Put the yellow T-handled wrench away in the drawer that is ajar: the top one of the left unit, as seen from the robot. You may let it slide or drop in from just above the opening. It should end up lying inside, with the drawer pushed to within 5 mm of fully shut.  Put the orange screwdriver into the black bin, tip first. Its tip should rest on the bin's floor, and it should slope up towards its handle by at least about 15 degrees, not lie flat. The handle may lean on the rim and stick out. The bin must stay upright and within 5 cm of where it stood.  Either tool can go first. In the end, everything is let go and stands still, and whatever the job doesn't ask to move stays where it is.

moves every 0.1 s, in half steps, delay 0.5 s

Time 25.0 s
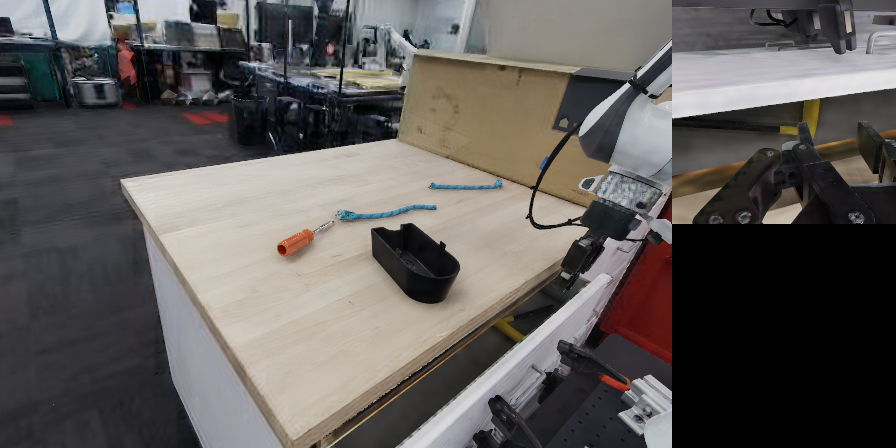C529 R616602390470595486425468442040e629448326

R502504502
R502504502
R502504502
R502504502
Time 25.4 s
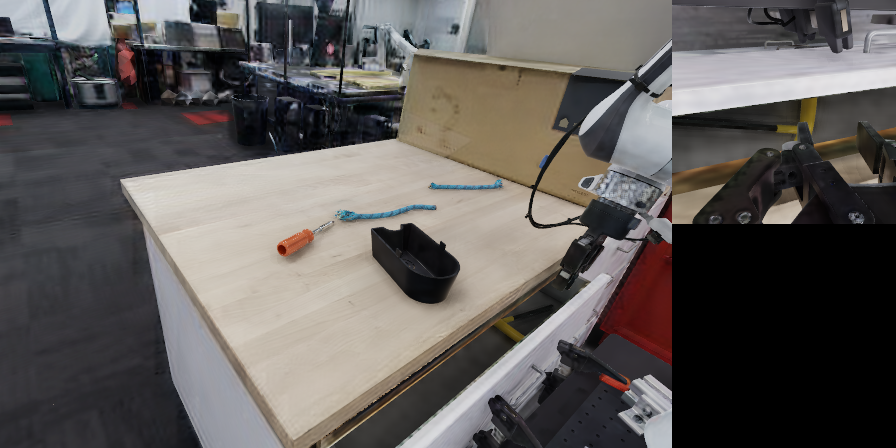C529 R616602389470595486425468442040e629448325

R502504502
R500502504
R500502504
R501500506
R501500506
R500500504
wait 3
R512500499502498498460
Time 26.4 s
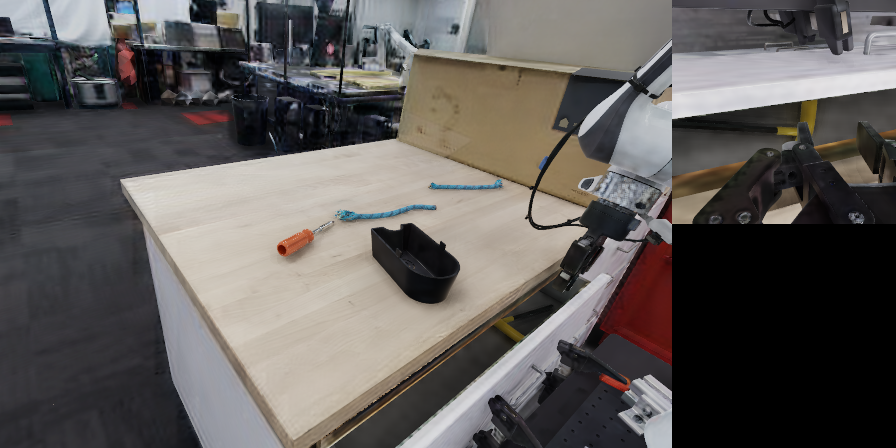C529 R616603389471595486425468442040e629448326

R526502497501498494460
R558502494501498490464
R588504491500498484473
R607508487500500482482
R613510484500500482492
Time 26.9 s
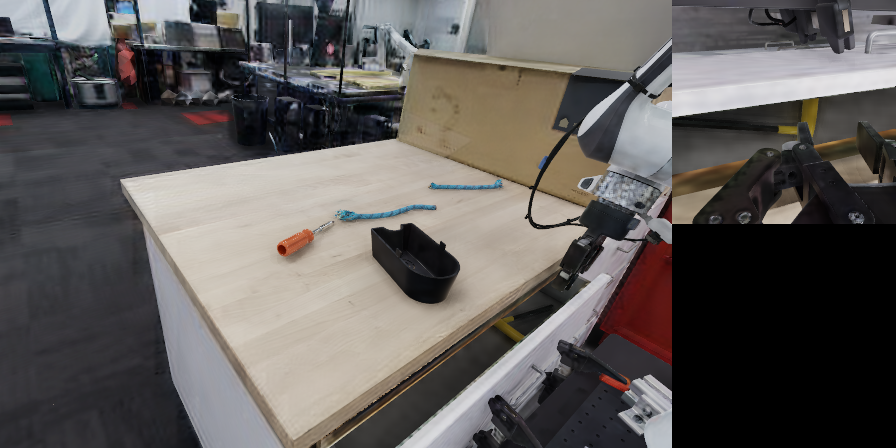C529 R616603390471595486425468442039e629448326

R589528485503502486500
R563544487503502490500
R531556491
R514564495502498500500
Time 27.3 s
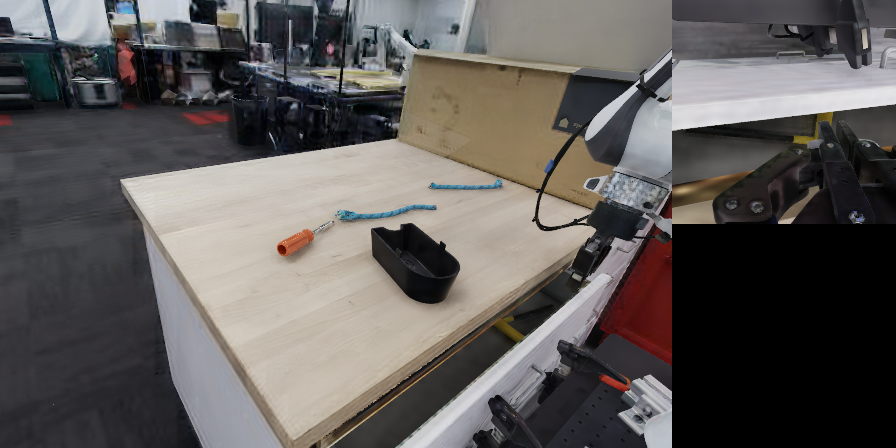C529 R622603390475596486425471440009e629448326

R500554502
R493542511504498504500
R488524519506498503500
R486514522507498505500
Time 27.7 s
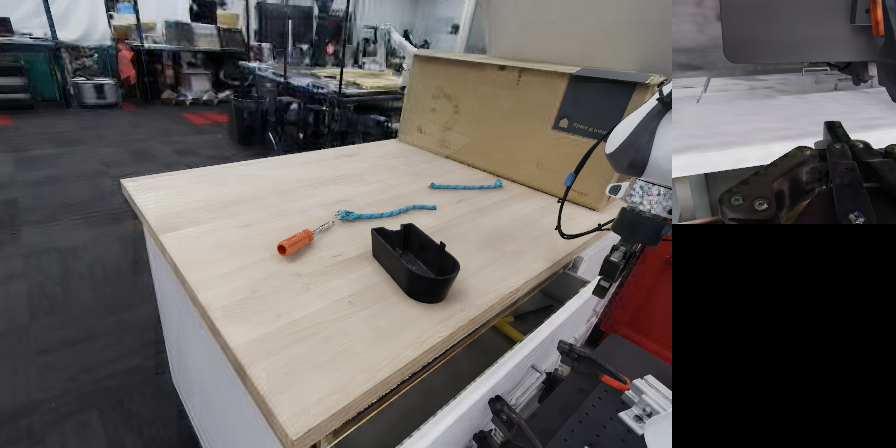C529 R637606389483598487422478441000e631449329

R484506522509498505500
R484502524509500505500
R479502530511500507500
R472500541515502510500
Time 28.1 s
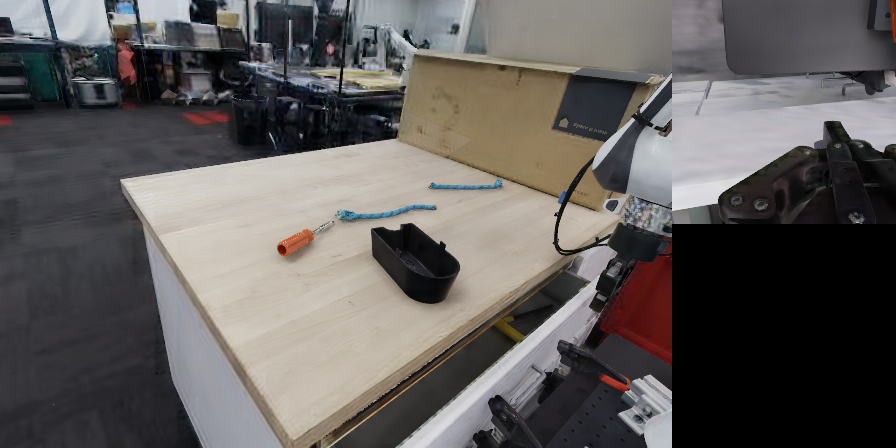C529 R637613388483598487422479441000e630451337

R463500552517502512500
R460500558520502514500
R458498559520502514500
R460498558517502512500
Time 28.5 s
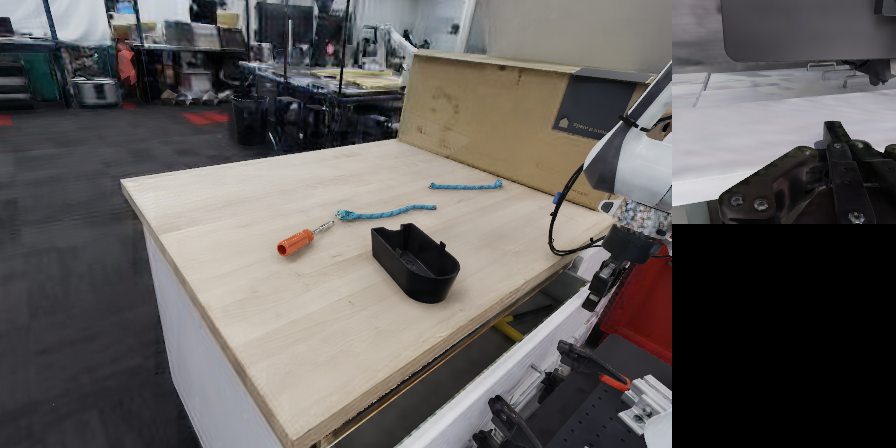C529 R635615391481598490422478441000e628453341

R465498552515500510500
R471498547513500509500
R476498541509500505500
R479498534506500503500
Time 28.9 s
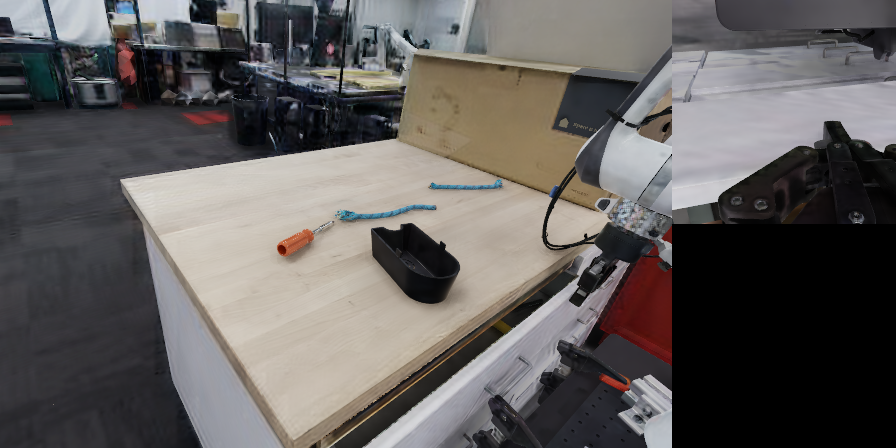C529 R631615396476597497422479441000e627453343

R485498530506500503500
R489498525
R492498519
R494496517
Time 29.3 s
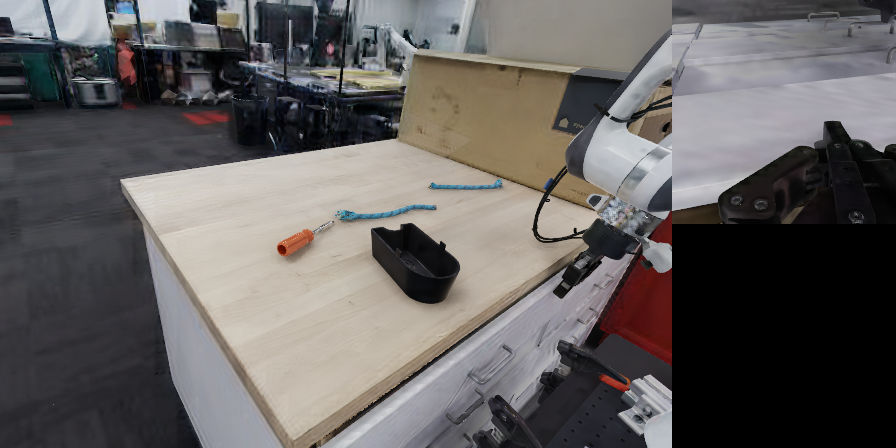C529 R626615402471596503422478441000e626454345

R495496515
R495496513
R495496513
R497496512
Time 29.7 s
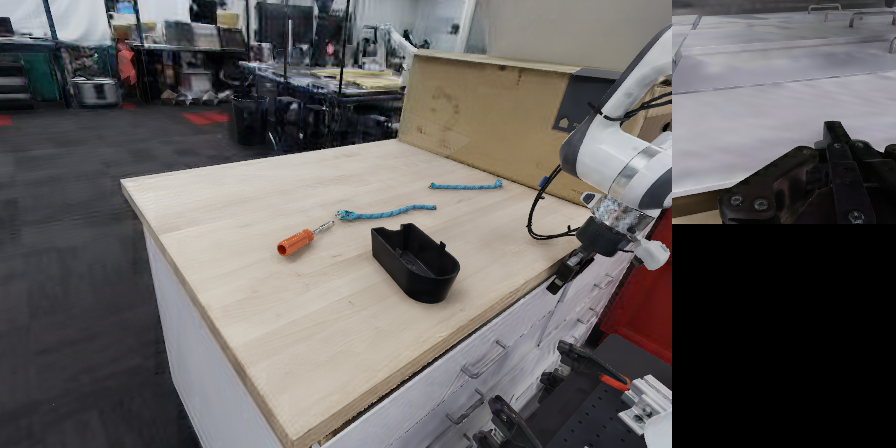C529 R624616404471596503423479440000e626455347

R499496510
R499496510
R499496510
R499496510
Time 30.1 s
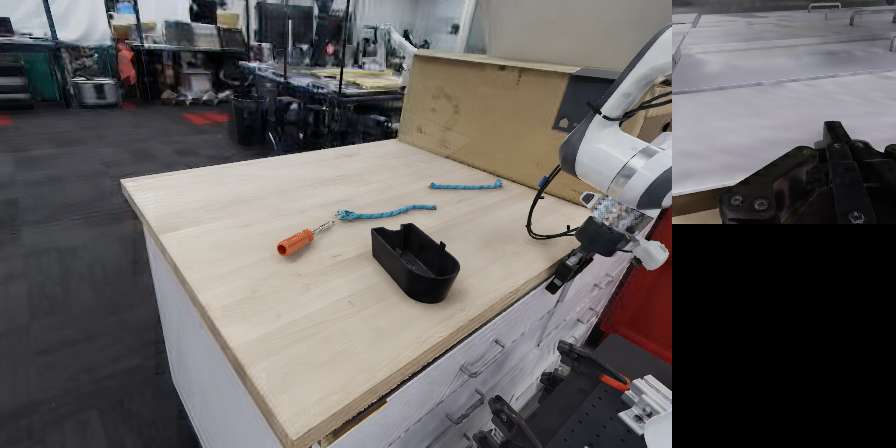C529 R624616405470595504423478440001e625455347

R499496510
R499496510
R499496510
R499496510
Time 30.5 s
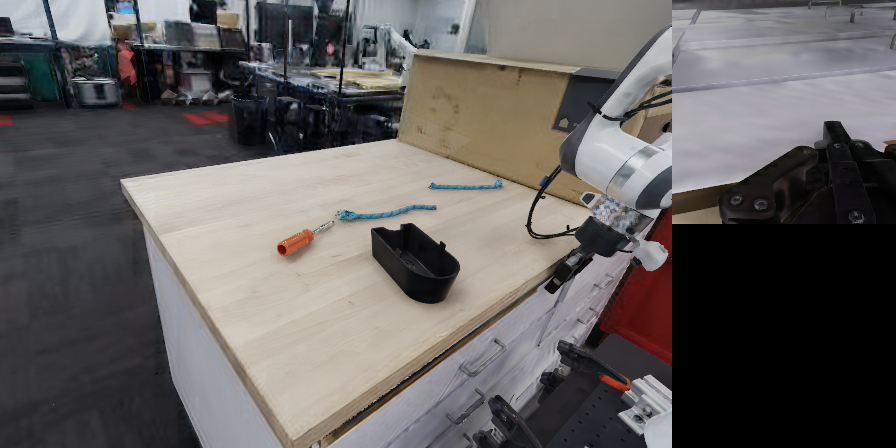C529 R624616405470595505423478440001e626455347

R499496510
R499496510
R503496506
R506496501
R515494488
R524492477
R532480460
R536468442
R531442430
R522416423
R502388427
